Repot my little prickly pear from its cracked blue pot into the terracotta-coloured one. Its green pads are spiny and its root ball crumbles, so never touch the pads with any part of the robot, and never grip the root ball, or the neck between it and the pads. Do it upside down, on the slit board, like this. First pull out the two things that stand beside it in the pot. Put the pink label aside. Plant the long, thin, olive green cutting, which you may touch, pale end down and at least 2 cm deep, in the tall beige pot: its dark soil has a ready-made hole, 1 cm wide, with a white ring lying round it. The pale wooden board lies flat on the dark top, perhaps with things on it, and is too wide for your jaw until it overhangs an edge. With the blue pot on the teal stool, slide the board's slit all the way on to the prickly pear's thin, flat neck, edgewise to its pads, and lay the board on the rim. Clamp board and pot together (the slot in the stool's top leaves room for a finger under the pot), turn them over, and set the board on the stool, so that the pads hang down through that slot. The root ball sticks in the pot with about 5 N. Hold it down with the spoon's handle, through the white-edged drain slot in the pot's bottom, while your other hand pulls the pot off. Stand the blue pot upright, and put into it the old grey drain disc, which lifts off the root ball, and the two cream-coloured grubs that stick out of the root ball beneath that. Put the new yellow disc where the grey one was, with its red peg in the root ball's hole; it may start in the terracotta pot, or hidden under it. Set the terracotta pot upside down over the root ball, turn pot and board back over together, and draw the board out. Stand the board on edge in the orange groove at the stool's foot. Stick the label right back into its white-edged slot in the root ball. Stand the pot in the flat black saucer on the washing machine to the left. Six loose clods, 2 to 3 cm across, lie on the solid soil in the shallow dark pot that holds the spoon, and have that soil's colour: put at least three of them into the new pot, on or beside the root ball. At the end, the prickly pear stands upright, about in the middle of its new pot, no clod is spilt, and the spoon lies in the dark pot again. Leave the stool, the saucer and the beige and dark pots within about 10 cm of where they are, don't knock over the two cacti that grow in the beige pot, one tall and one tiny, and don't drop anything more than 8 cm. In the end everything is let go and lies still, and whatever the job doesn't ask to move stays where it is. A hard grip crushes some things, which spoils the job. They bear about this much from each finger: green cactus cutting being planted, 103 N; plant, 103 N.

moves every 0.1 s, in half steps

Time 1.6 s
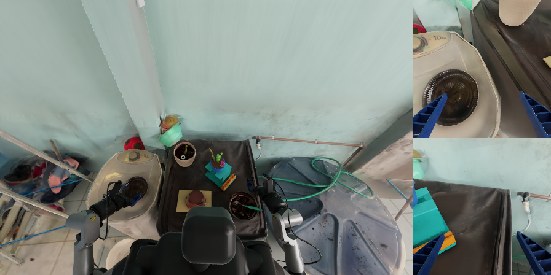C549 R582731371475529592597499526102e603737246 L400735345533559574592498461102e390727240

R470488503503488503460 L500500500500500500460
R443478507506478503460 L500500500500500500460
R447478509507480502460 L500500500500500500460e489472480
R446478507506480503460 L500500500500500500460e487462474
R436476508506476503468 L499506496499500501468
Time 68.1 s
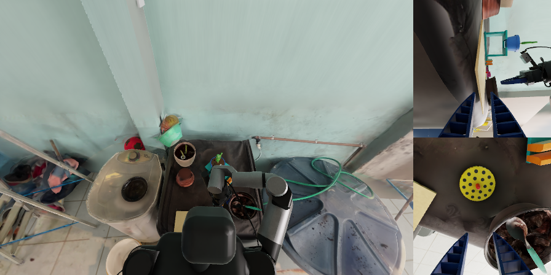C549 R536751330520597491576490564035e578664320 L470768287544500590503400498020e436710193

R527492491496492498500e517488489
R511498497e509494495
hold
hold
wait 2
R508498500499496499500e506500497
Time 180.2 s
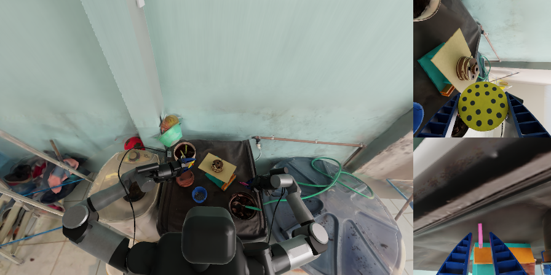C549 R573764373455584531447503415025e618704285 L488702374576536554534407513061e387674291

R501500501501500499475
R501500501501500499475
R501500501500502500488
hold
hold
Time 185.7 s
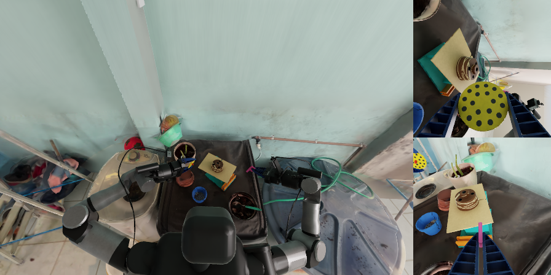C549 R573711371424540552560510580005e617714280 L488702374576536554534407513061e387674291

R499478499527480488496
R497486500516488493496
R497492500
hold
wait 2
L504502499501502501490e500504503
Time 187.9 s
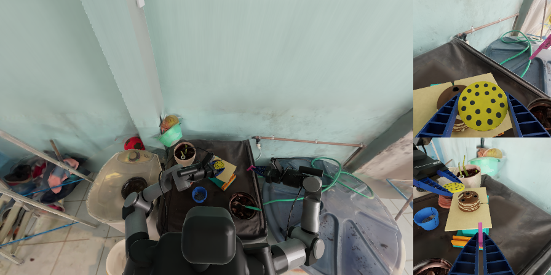C549 R572709371422538550554500584005e616713282 L528717381576540552561486422061e423717319

L504510545521490510490e567566492
L496516540514488509490e560558487
L491520534508488509490e553548486
L489520527504490507490e544536486
L491518520501492504490e533526488
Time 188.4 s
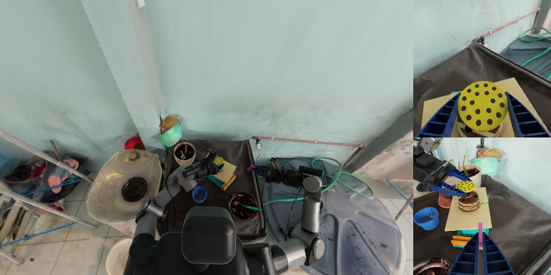C549 R572709371422538550554500584005e616713282 L526720390567539563568501427061e436729316

L494514511e519516493
L497508503e509506497
L499506501
L499504501
L499504501
L499504501
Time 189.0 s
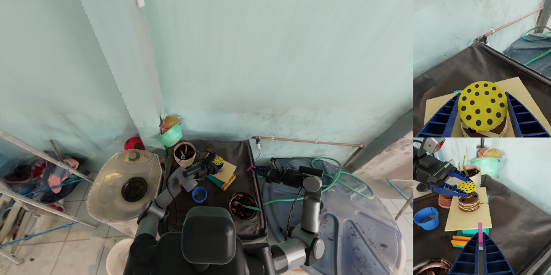C549 R572709371422538550554500584005e616713282 L526721391566540564569501428061e438731315

hold
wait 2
L499508499499498501490
L499518499497498503490
L500514497
L501510499
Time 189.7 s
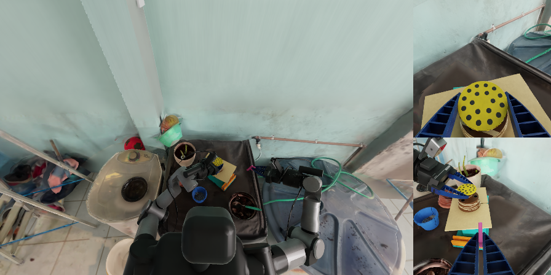C549 R572709371422538550554500584005e616713282 L525723391565541564570501428061e438731315

L500512500
L500514500e487498501
L500508500e487494504
L499508501
L501508499
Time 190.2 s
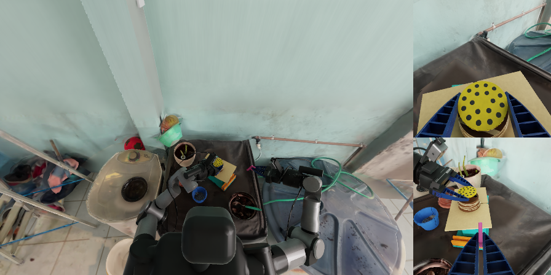C549 R572709371422538550554500584005e616713282 L526726391565541564570501428061e436732315

L500510500
L500510500
L500508500
hold
hold
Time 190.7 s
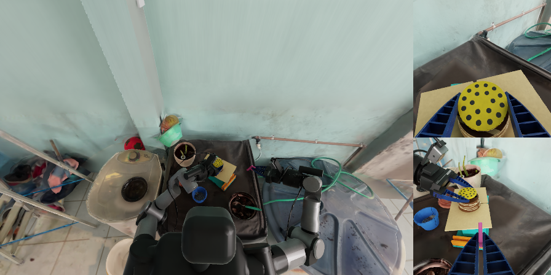C549 R572709371422538550554500584005e616713282 L526727391565541564570501428061e436732314

hold
hold
L500502500500500503540
L500502500500500503540
L500500500500500500535
L499496501501500499516
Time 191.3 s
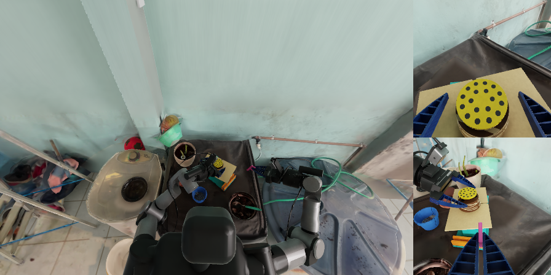C549 R572709371422538550554500584005e616713282 L526728391565542564570501428100e436732314

L500496500
hold
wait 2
L476472481
L453446462497502500500
L439462464
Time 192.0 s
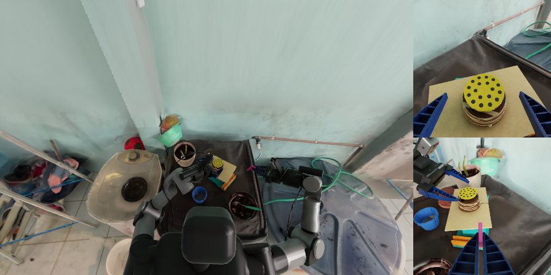C549 R572709371422538550554500584005e616713282 L519722386565542563569500428101e431731314

L434492471499502501500
L437512474496502504500
L438518484498500504500
L438528490500500506500
L438534493497500506500
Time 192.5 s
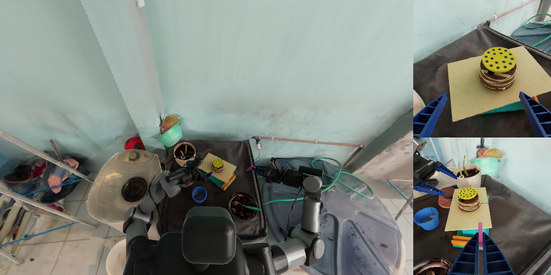C549 R572709371422538550554500584005e616713282 L503725381564546561568502427101e418732307

L441534496498498504500
L439540500500498506500
L445542500500498506500
L445542503498496504500
L443544501498498504500
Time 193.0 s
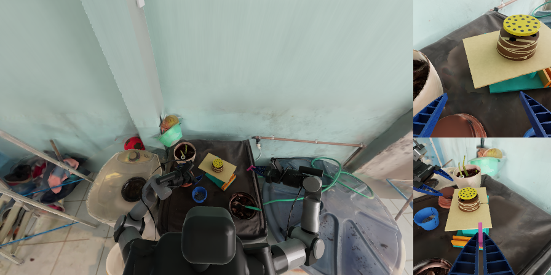C549 R572709371422538550554500584005e616713282 L489735381561549563569506428101e409735298

L445544503500498506500
L445542506
L449538504498498504500
L455534504
L467526503
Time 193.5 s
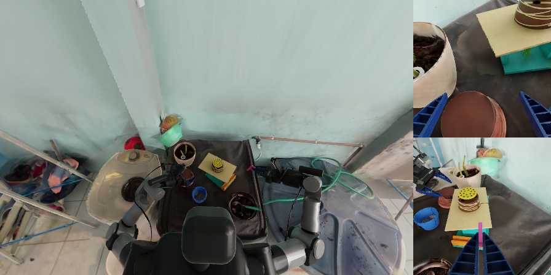C549 R572709371422538550554500584005e616713282 L477744382559551563570509429101e403735290

L477518502
L480516502
L482514501
L482514501499498501500
L484510501
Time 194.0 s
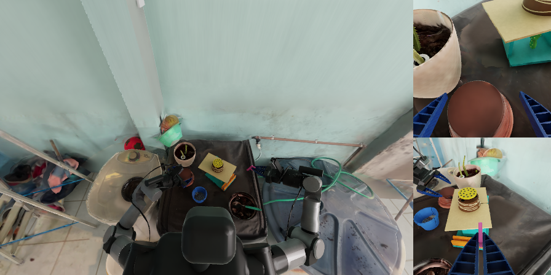C549 R572709371422538550554500584005e616713282 L472747383558551563570509429101e401736287

L487508501
L490508501
L492508500
L490508501
L490508501
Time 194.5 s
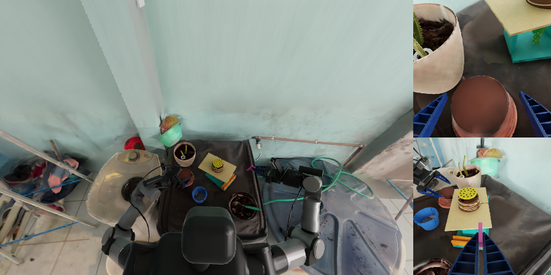C549 R572709371422538550554500584005e616713282 L470748383558551564570509429101e400735286

L493504501500500500500
L497502500
hold
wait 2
L501510507499500496500
L503516511496502490500
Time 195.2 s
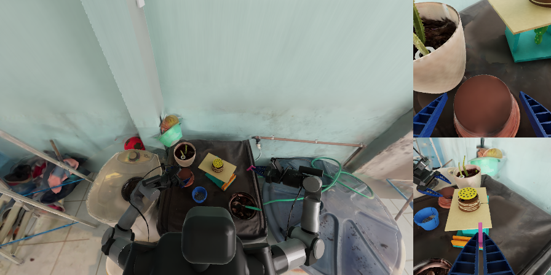C549 R572709371422538550554500584005e616713282 L469749384559550563570508429101e400736285

L503514509497500491500
L503512509497500494500
L506514506497500494500
L506512506
L506506503499502496500
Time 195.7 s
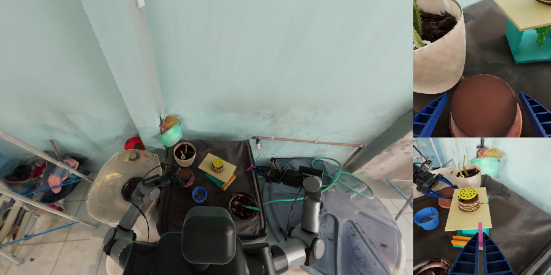C549 R572709371422538550554500584005e616713282 L470753385562548562570503429101e401737285

L503508503
L504508504
L506508503
L506508503
L504506504
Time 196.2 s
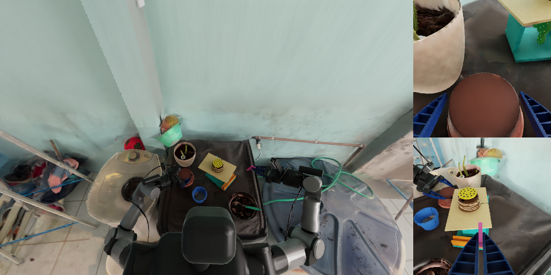C549 R572709371422538550554500584005e616713282 L470755386562548562570502428101e402738285

L504502502
hold
L504498502501500501460
L503498503501500501460
L503498500500500500460
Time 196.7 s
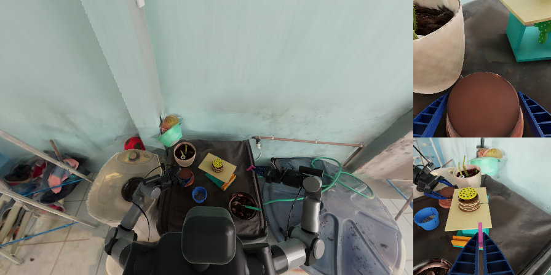C549 R572709371422538550554500584005e616713282 L470755386562548562570502429097e402738285

L503498500500500500460
L503498500500500500460
hold
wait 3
L500486494
L499470487
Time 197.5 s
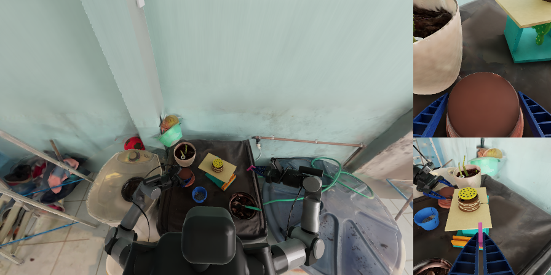C549 R572709371422538550554500584005e616713282 L471753385562549561570501428096e402738286

L496460487
L496462487
L499478493
L499492499
hold
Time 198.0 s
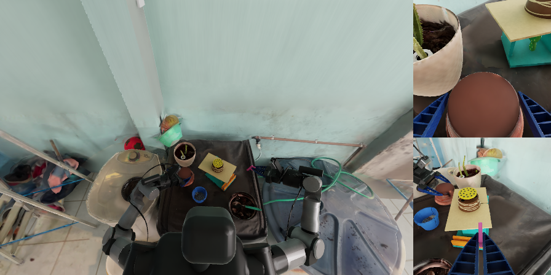C549 R572709371422538550554500584005e616713282 L471748383562548562570502428096e400735286

hold
L500462497501496499490
L504426493501494499490
L507406496504494499490
L507408496504492499490
L509408495504492499490
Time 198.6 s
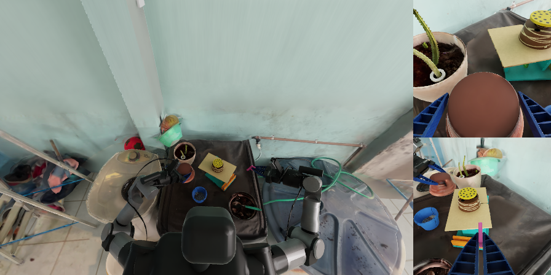C549 R572709371422538550554500584005e616713282 L472730381559547565574500433096e400730292

L511408495506494500490
L525414501506492500490
L539418507504488499490
L556438507504490499490
L565452510504492499490
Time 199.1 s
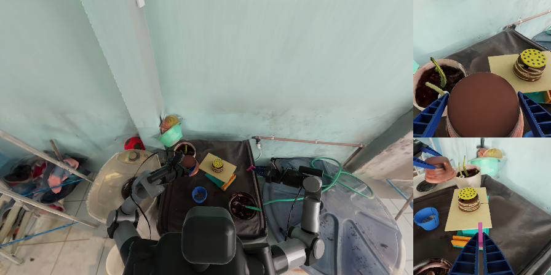C549 R572709371422538550554500584005e616713282 L481711382552545572581501441096e405722305

L552472508501494499490
L553474510501494499490
L558476514501490499490
L555476509503494500490
L556484510501494499490
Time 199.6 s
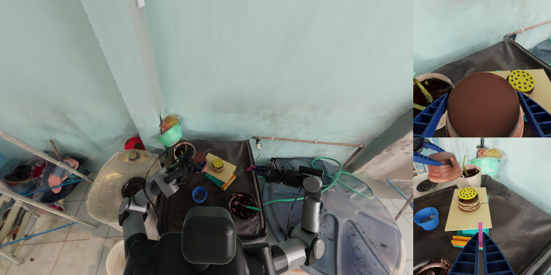C549 R572709371422538550554500584005e616713282 L495704385548543577585500447096e417718316

L563488514501490499490
L552494508
L551498510501496499490
L556504516500492497490
L568508510
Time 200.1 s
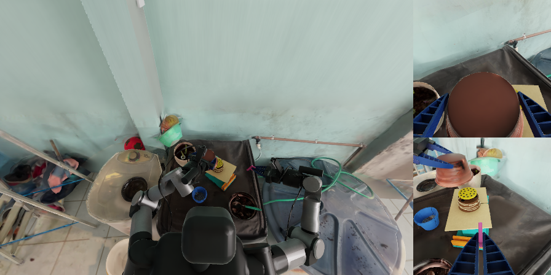C549 R572709371422538550554500584005e616713282 L509704388543542580588499453096e431716322

L555506509501496501490
L542506510
L525506504
L518504505500498500490
L522502506
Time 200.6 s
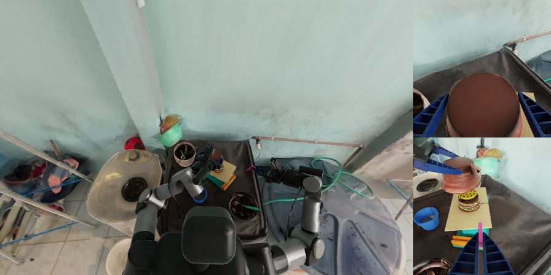C549 R572709371422538550554500584005e616713282 L517705390541541581589500455096e439715324

L524504505500498500490
L518502505
L514502503
L511500503501498499490
L511500503
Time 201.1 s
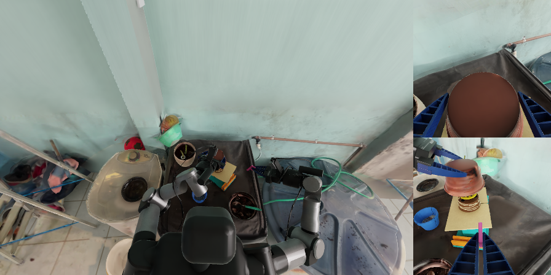C549 R572709371422538550554500584005e616713282 L521705391540541582590500456096e442714325

L513502502e504490504
L511502503e504488504
L507502504
L506502503
hold
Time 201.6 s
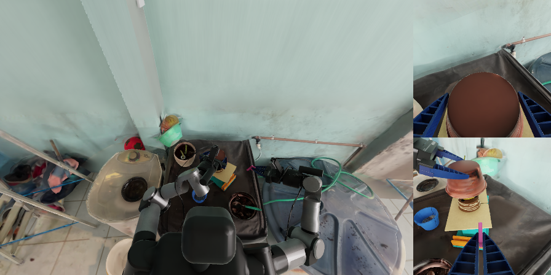C549 R572709371422538550554500584005e616713282 L523705391540541582590500456096e443713325

hold
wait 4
L500518503497498500490
L501536504496498501490
L500550503
L499552501
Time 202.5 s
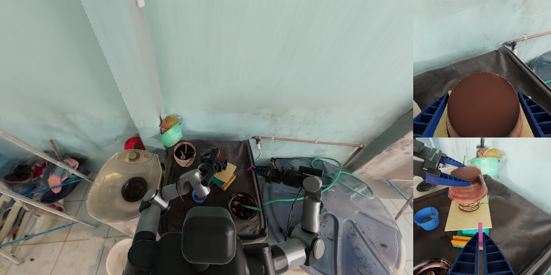C549 R572709371422538550554500584005e616713282 L524712392539542582590499457096e443716324

L499550501
L500542500
L499530499
L499526499
L499522499
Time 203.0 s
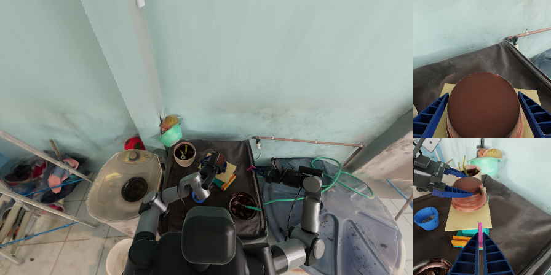C549 R572709371422538550554500584005e616713282 L524720392539542582590499457096e442720322

L499522499
L500516497
L499512499
L499510499
L499512499
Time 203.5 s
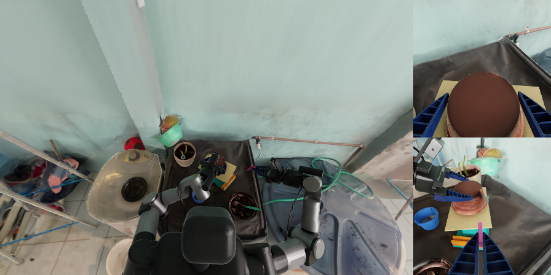C549 R572709371422538550554500584005e616713282 L524723392539542582590499457096e441722321

L499514499
L499512499
L499510499
L499508499
L499506499
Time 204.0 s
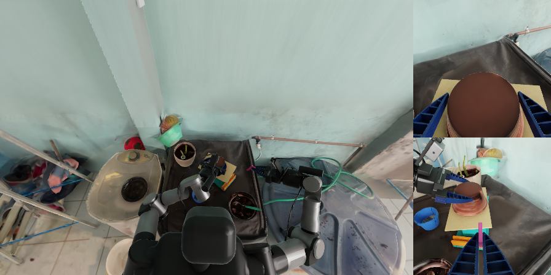C549 R572709371422538550554500584005e616713282 L524724392539542582590499457096e441723321

L499506499
L499506499
L499506499
L499506499
L499504499
L500504500
L500504500
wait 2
L500502500499500501514
L500502500499500501507
L500502500499500501505
L500492503
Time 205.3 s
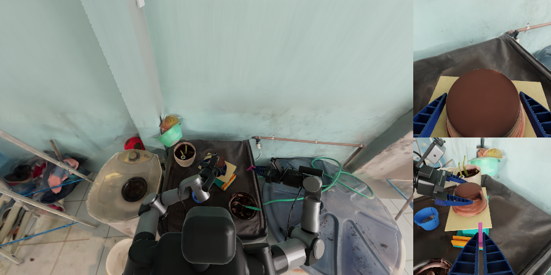C549 R572709371422538550554500584005e616713282 L524726392539543581590499457101e440723320

L500492503
L500492503
L488480478506502503500
L476466454508502506500
L476468451506502506500
L477488458512506513500
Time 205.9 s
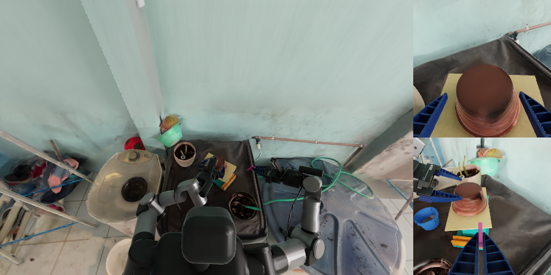C549 R572709371422538550554500584005e616713282 L520720384538540583589506456101e437722320

L474500461521510522500
L471512458523510527500
L471512458523510527500
L473512457522510526500
L473512460522510526500
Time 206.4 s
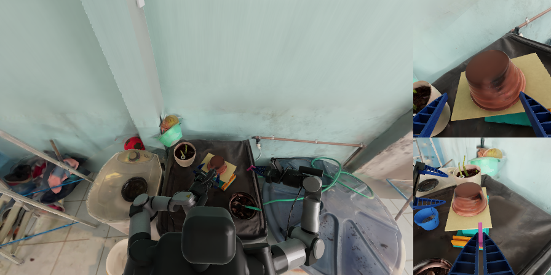C549 R572709371422538550554500584005e616713282 L512721374538531587580536453101e427722318

L481512471522510526500
L486514480520510527500
L495514489522510526500
L499512493522510526500
L500512497522510526485
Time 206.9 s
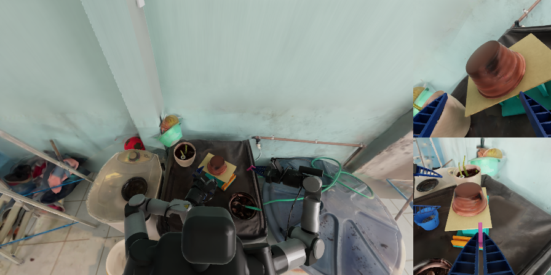C549 R572709371422538550554500584005e616713282 L510724371539522590565563457098e421721317

L501510499523510527485
L500512497523510527491
L500512500522510526500
L500512500522510526500
L500510500523510527500
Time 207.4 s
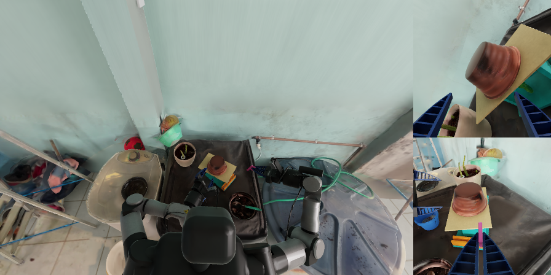C549 R572709371422538550554500584005e616713282 L510726371543512589543584468087e417718316

L500512500523510527500
L499510501522510526500
L497512500522508526500
L497510500525508526500
L500512500523510527500
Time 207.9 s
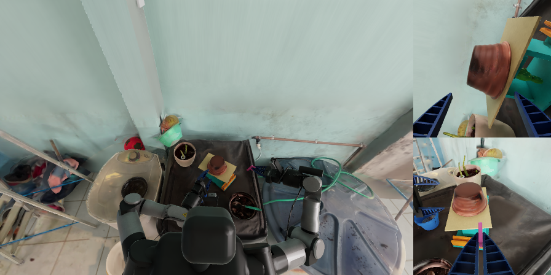C549 R572709371422538550554500584005e616713282 L510729371549504587519597485087e413715315

L499512501522510526500
L500510500522510526500
L500512500523510527500
L499506501514504515500
L497504503
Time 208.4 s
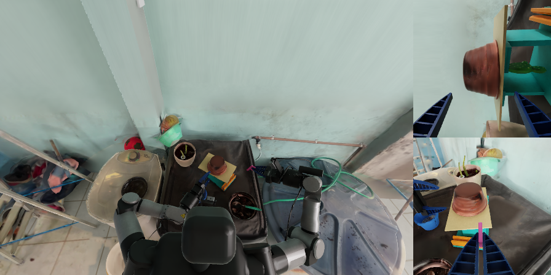C549 R572709371422538550554500584005e616713282 L510731371554499584500600501087e410713315

hold
hold
hold
L507498510
L515494519
L520492527
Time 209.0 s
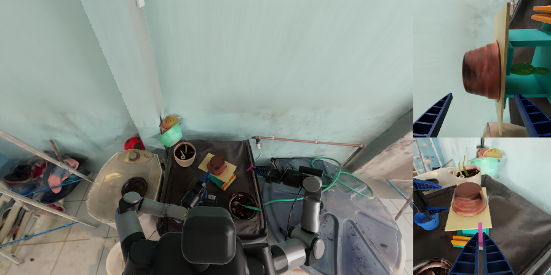C549 R572709371422538550554500584005e616713282 L511730374554499584500600501087e412712316

L523494530
L522496532
L522496532
L520498530
L518498527
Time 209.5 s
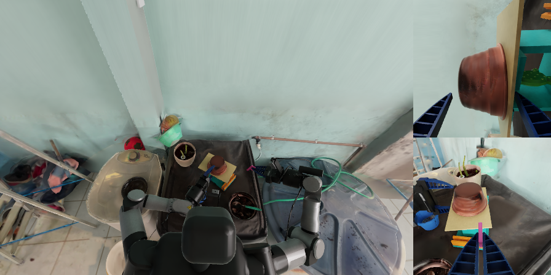C549 R572709371422538550554500584005e616713282 L517730382554499584499600501087e417712319

L514498520
L508496512
L508498509
L510500510
L507500510
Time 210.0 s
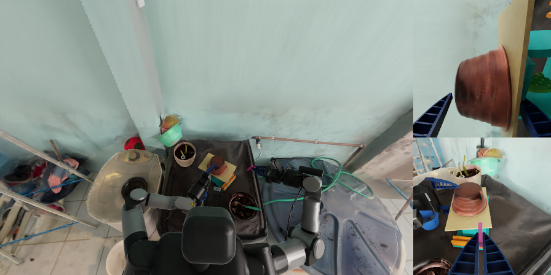C549 R572709371422538550554500584005e616713282 L519730385554499584499600501087e420712320

L505498509
L505498509
L508498509
L508500509
L506498506
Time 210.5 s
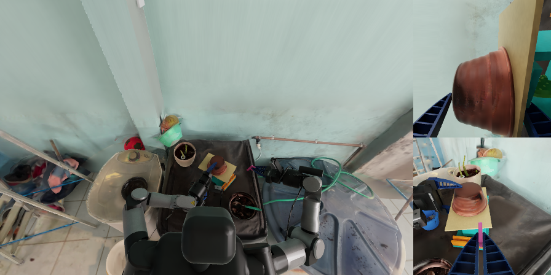C549 R572709371422538550554500584005e616713282 L520730387554499584499600501087e421712321

L503498500500500500460
L501498499501500501460
L501500499500500500460
L500498500500500500460
L500498500500500500460
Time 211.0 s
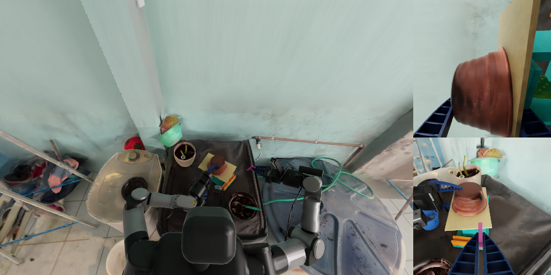C549 R572709371422538550554500584005e616713282 L520730387554499584499600501068e421711321

L500498500500500500460
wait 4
L500462500
L500424500
L501398501
L501398501
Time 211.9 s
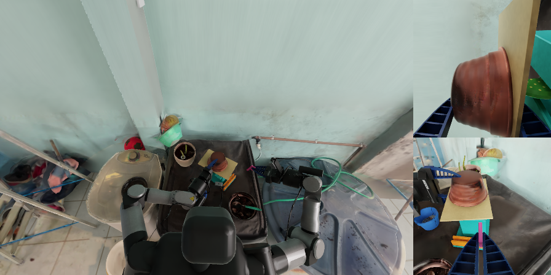C549 R572709371422538550554500584005e616713282 L520716387554501584498600500068e420703322

L501400501
L501398501
L500436500484502468490
L500474500463502438490
L499504501454502431490
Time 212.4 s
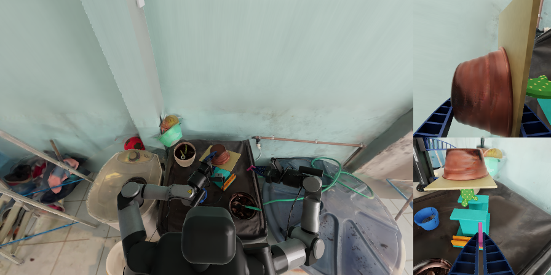C549 R572709371422538550554500584005e616713282 L520701387554499584527595483068e419699322

L500504500455502429490
L499500501455500429490e505572487
L499502501454500428490
L499502501454502428490
L499502501454502431490
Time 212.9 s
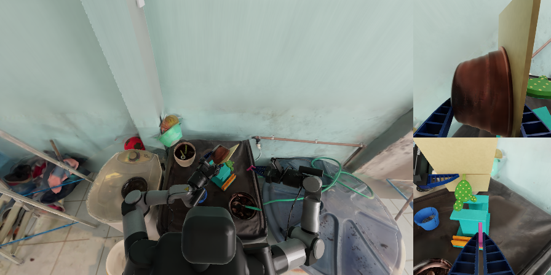C549 R572709371422538550554500584005e616713282 L521701387555499584575545452068e421715319

L497502500455500429490
L497500500454500428490
L500502500454502428490
L499498501457502428490
L499502501455502429490
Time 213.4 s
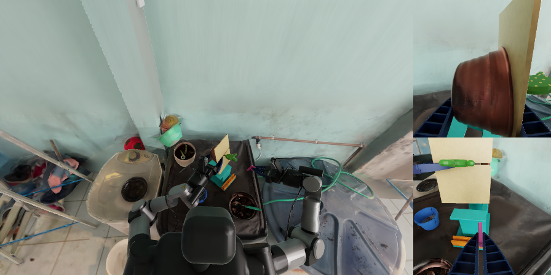C549 R572709371422538550554500584005e616713282 L522701386555498584579469447068e427730313

L497502503454500428490
L497500503454500428490e553562460
L499502501454502428490e553556460
L496502501454502428490
L496502501455500429490
